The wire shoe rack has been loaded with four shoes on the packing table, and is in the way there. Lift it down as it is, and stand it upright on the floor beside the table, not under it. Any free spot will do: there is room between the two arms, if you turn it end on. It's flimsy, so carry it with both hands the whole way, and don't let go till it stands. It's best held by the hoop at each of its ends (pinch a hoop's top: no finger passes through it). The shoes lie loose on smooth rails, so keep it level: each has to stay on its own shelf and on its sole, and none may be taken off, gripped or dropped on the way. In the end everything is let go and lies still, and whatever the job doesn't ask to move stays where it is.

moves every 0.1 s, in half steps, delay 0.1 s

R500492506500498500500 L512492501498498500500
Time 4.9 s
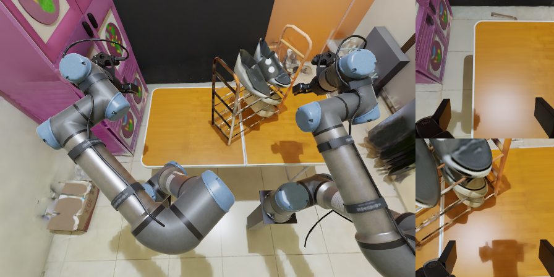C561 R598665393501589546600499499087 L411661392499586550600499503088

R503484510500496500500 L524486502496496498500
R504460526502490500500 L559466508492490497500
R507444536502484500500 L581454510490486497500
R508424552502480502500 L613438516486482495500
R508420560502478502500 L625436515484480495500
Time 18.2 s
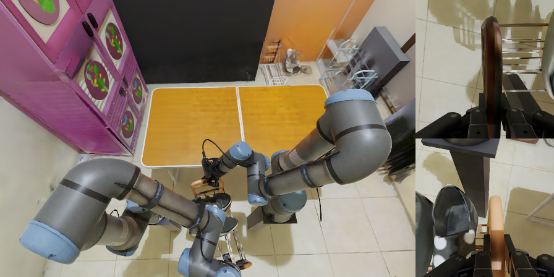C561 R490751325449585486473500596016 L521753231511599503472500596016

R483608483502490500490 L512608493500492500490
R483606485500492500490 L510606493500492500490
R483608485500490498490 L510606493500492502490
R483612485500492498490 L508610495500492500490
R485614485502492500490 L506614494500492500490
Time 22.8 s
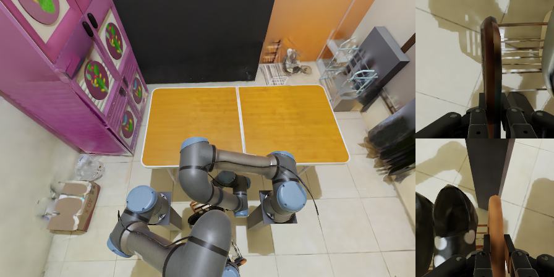C561 R482817318451585479460500592016 L527820229510599505460500592016

R510504505 L506504506
R510504503 L508504505
R508504503 L506504504
R508504503 L506504504
R508504503 L504504504
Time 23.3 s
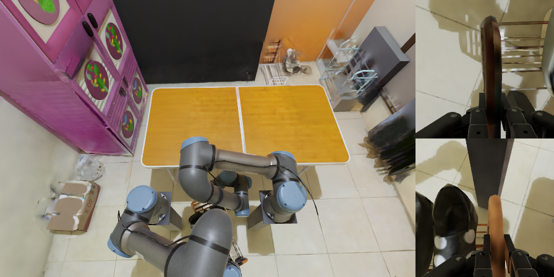C561 R484817318451585479460500592016 L528820230510599505460500592016

R508504503 L504504504
R508504503 L504506502
R506504502 L502504502
R506504502 L502504502
R506504504 L502504504
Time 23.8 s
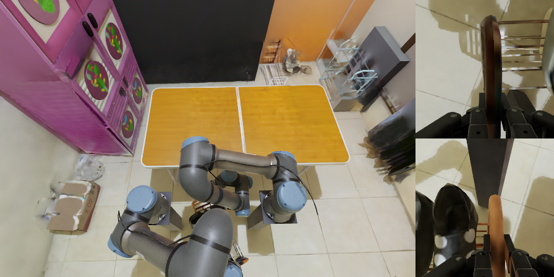C561 R485817319451585479460500592016 L530821230511599505460500592016

R506504504 L504504504
R508504503 L504504504
R506504502 L504504502
R506504504 L504504502
R506504502 L504504502
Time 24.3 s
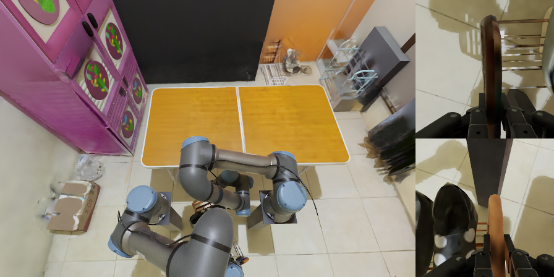C561 R486818319451585479460500592016 L530821231510599505460500592016

R506504502 L502504502
R504504502 L500504502
R502502502
R502502502
R502502500
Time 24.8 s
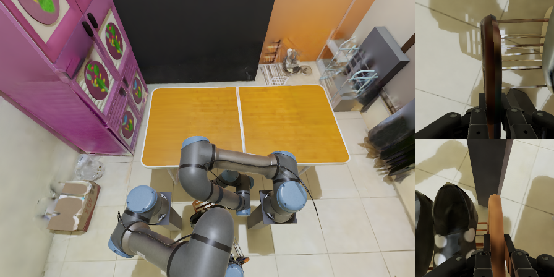C561 R486818319451585479460500592016 L531821231511599505460500592016

R500500500 L500500500
hold
hold
hold
hold
R500500500500500500517 L500500500500500500519
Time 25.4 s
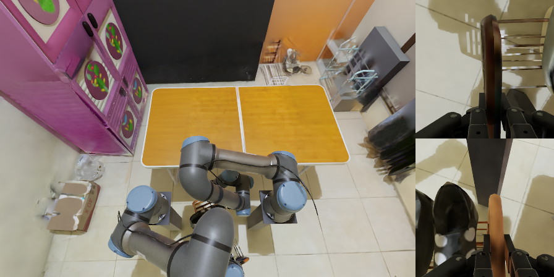C561 R487818320451585479460500592016 L531821231510599505460499592016

R500502500500500500517 L500500500500500500519
R500498500500500500535 L500498500500500500537
R500496500500500500528 L500494500500500498528
R500482500500500500530 L500480500500500500529
R500470500500500500518 L500470500500500500517
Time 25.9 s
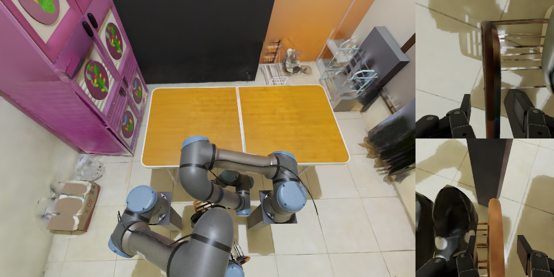C561 R486817320451585479460500592049 L531821231510599505460500592051

R500448500500500500518 L500448500500500500518
R500434500500500500507 L498434500500500500506
R500428500500500500505 L498428500500500500505
R500432500 L498434500
R502454500 L498454500
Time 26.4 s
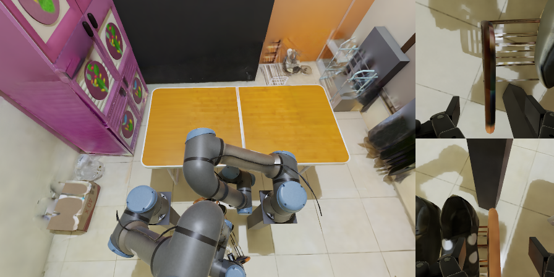C561 R486804320451585479460500592069 L531808231510599505460499592071

R500470500 L498468500
R500490500 L498488500
R500494500 L498496500
hold
hold
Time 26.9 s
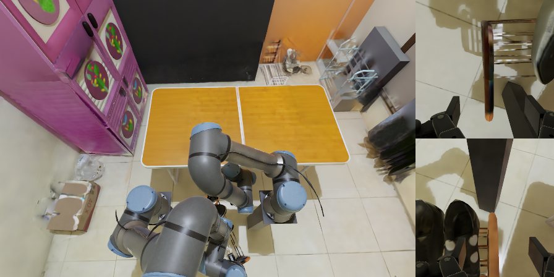C561 R486799319451585479460500592069 L531802231511599505460500592071

hold
hold
hold
hold
hold
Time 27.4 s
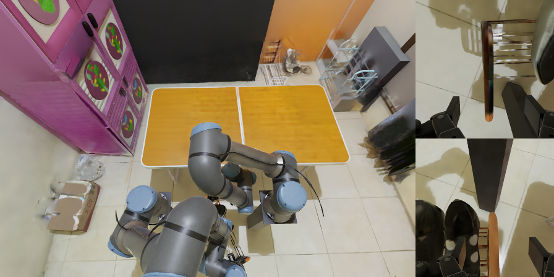C561 R487799319451585479460500592069 L531802231511599505460500592071

hold
hold
hold
hold
hold
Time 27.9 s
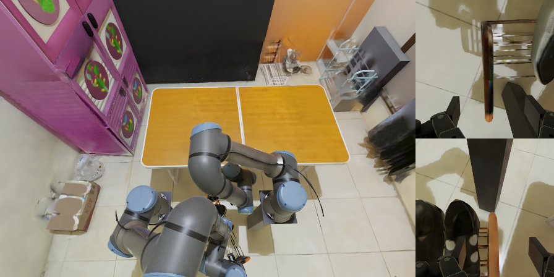C561 R487799319451585479460500592069 L531803231510599505460499592071

done
